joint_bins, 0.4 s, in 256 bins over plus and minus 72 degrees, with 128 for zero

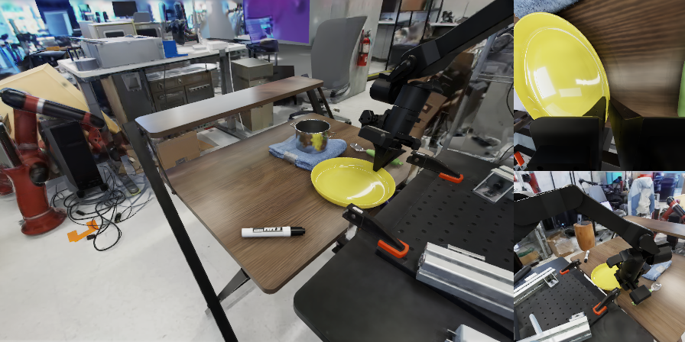R joints -19 140 101 -55 -21 -12, 427 -85 25, 5 37 -93, -13 -92 -37, 1. Camera 210 459 371, 66 -51 -56, -63 -77 -4

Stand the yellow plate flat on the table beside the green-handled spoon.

128 128 128 128 128 127 121
